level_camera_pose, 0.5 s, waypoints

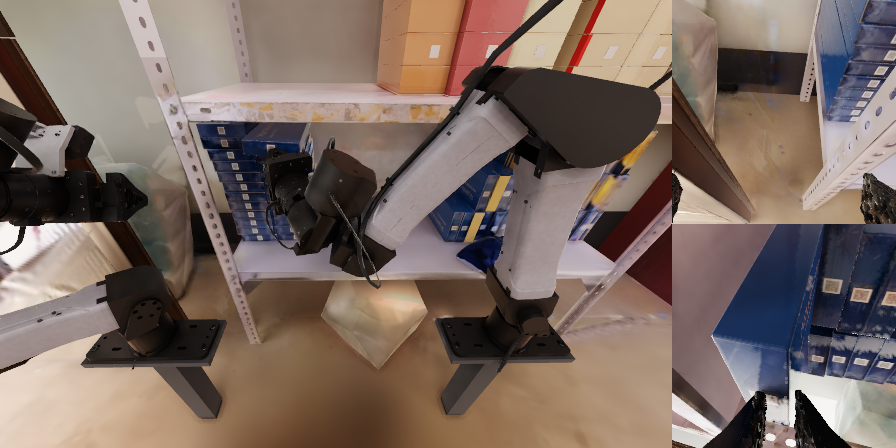R -106 141 410, -45 -25 86, -8 97 24, 17. L -364 190 339, -1 52 85, 100 -3 4, 93. Camera 426, 0 57 82, 100 0 0
R473535352455475586492597524017 L409547335499552585600497504093

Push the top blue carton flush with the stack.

R472534370455475586490597523017 L409547335499552585600497503094
